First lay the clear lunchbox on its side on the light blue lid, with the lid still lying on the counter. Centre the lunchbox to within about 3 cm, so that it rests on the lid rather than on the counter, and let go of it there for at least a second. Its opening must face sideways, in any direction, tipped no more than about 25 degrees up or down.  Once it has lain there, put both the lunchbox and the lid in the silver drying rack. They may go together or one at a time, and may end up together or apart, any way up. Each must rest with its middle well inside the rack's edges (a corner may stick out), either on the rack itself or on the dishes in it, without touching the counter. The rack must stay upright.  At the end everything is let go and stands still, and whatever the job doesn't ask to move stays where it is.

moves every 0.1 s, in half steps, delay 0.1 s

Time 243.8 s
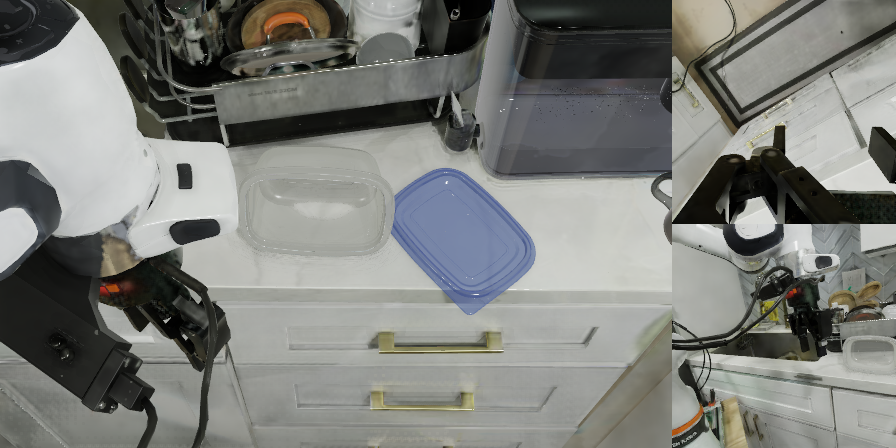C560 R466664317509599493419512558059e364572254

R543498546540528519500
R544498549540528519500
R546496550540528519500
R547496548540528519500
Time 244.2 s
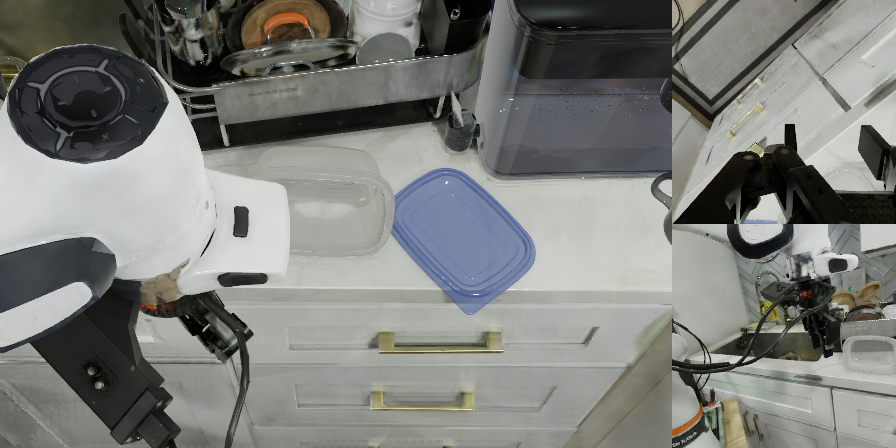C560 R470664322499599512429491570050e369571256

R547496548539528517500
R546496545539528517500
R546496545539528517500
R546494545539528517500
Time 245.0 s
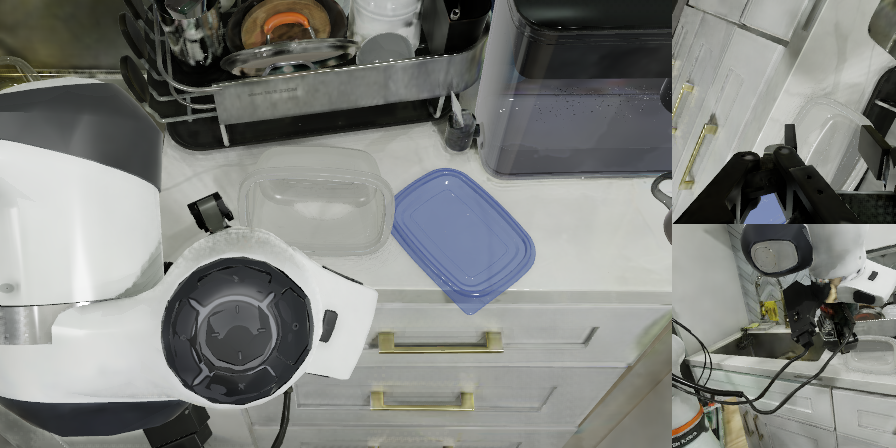C560 R479664334490584553459448575050e380570259

R550496541537528516500
R550498541537530516500
R550498541537530516500
R541498529525520509500
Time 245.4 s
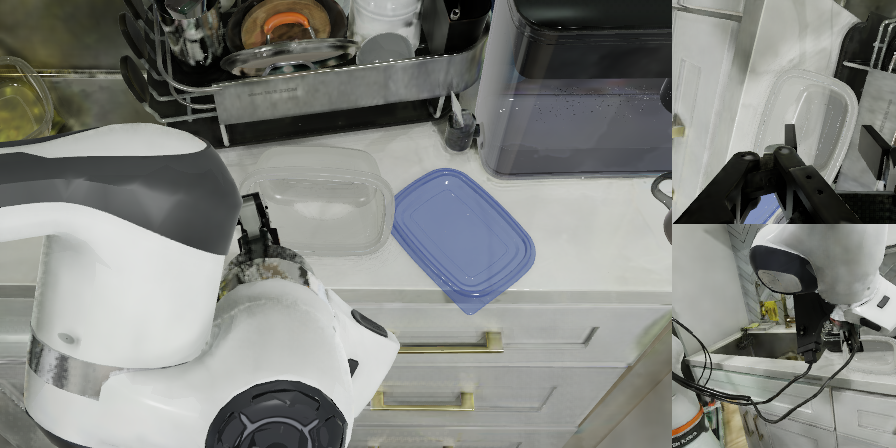C560 R484664340491571570477430567050e385570262

R538498526523518508500
R536496526522518510500
R533494527523518508500
R526496519517512507500
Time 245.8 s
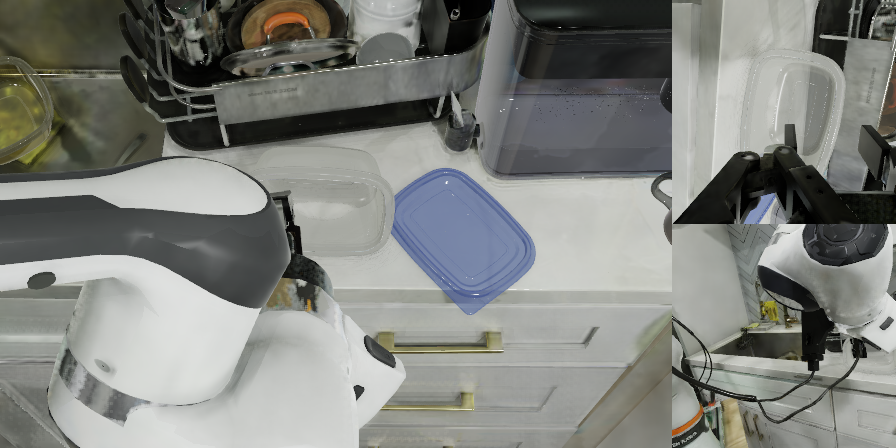C560 R488664344496561579488421560050e389570264

R521496516515508506500
R521492516515508506500
R522490519518510505500
R522492519518510505500
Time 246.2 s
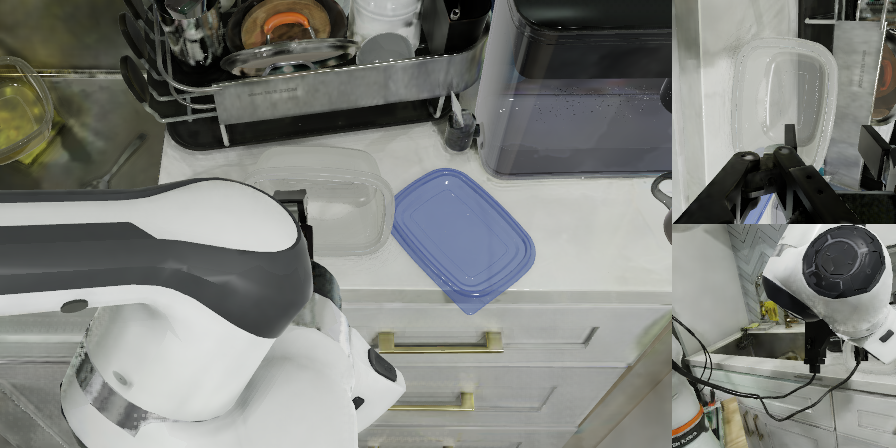C560 R491664346499554584495416554050e391570267

R520492518517510507500
R516494513511506504500
R511494508508502502500
R509494505
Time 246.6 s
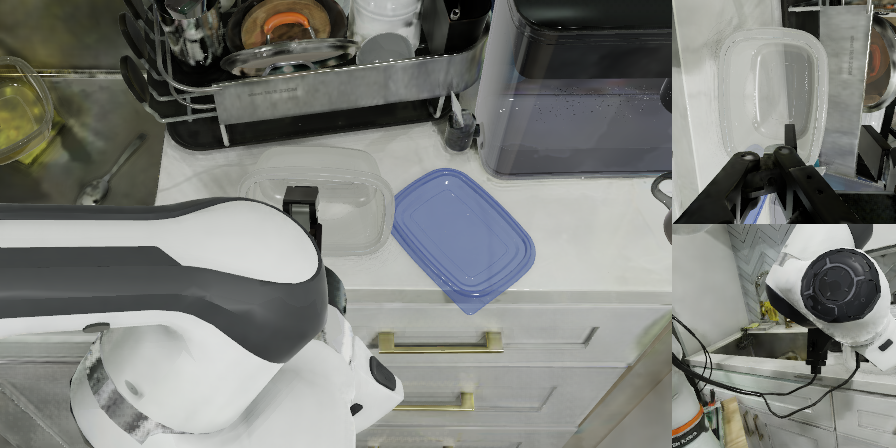C560 R492664348501549587501413549050e392570268

R509492505
R509492505
R509492505
R507494504
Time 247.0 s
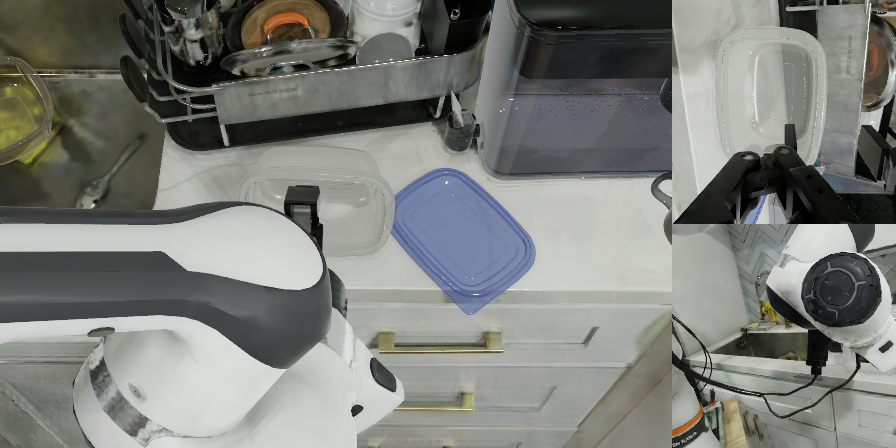C560 R493664348501548588501412548050e393571269

R505496503
hold
hold
hold
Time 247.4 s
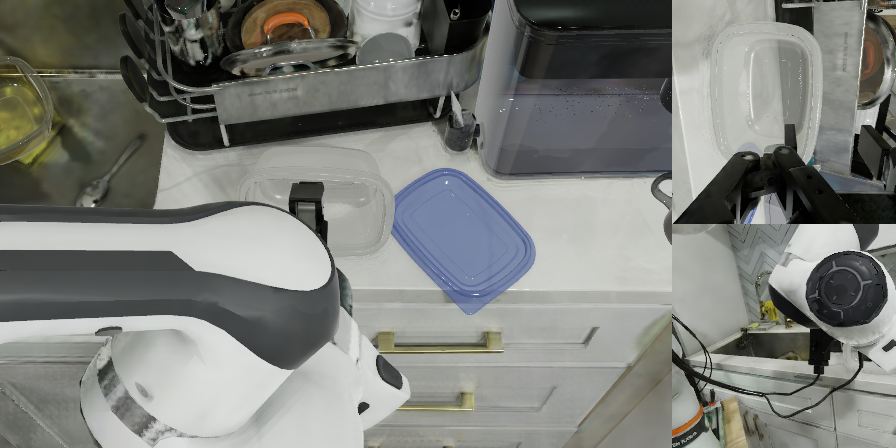C560 R494663349501547588500412547050e393571270

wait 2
R499510522500502500500
R498520545500504500500
R498532563
R500542566496506500500
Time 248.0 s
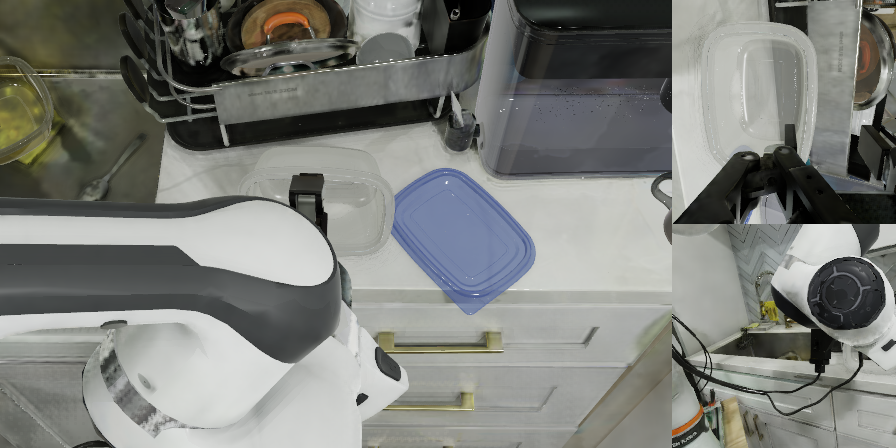C560 R493663352501545589501411545050e394571271

R504544559494506499500
R508538548494506499500
R510530535495506497500
R512524527495506497500
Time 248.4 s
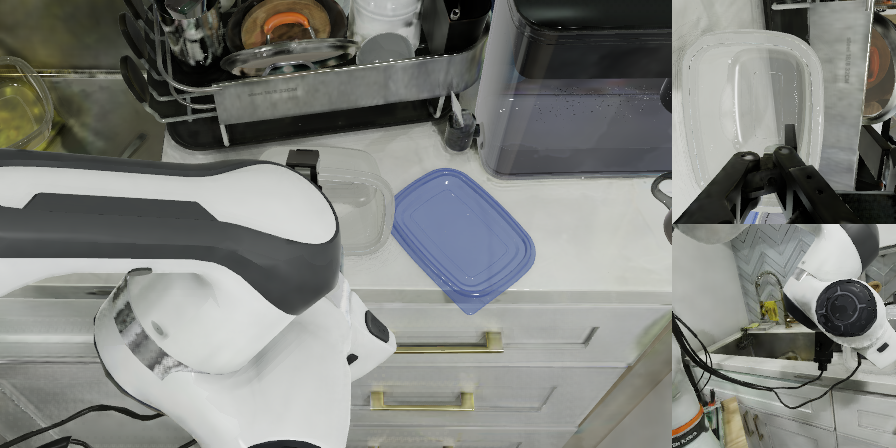C560 R492668362502545589502411545050e397571277

R512520520495506497500
R508518518495504497500
R508516515494504499500
R507516517494504499500
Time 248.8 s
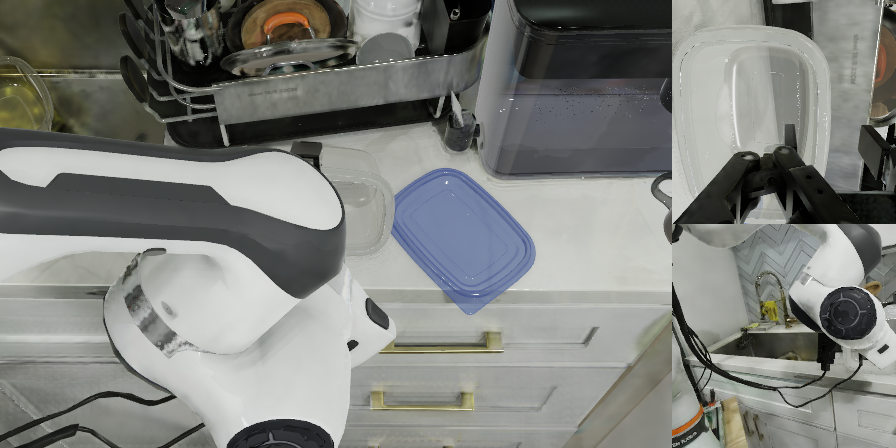C560 R493670365503545589502411545050e398572281

R507516517494504499500
R507514513494504499500
R507514508495504497500
R507510504495504497500
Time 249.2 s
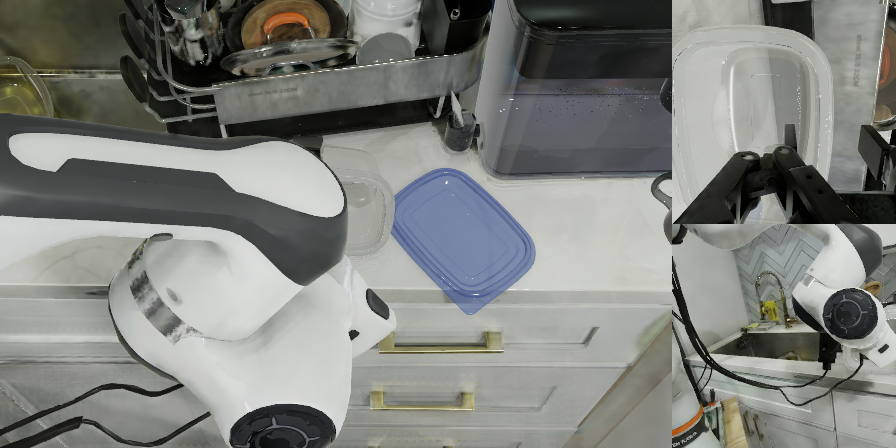C560 R493671368503545589502411545050e399573283

R506510501495504497500
R505508498494504499500
R505506498494504499500
R503504499
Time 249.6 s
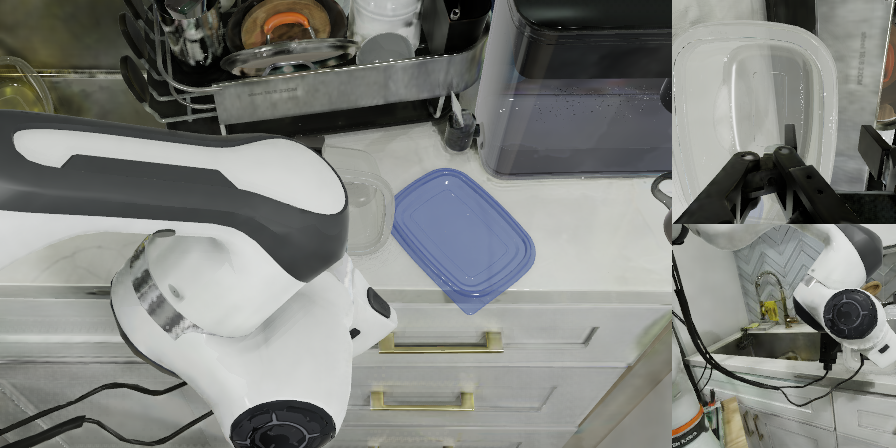C560 R494672368503546589502411546050e399573284

hold
hold
hold
R499496497
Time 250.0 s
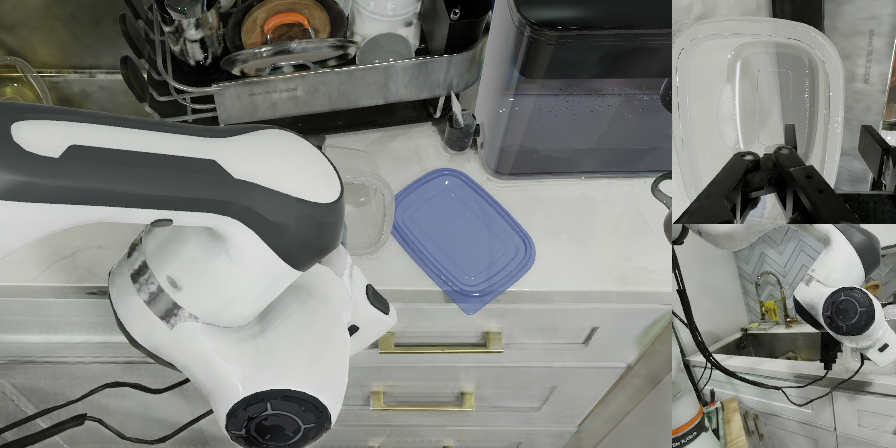C560 R494673368505548588501412548050e399573284

R499496497
R499496497
R498496499
R496496498
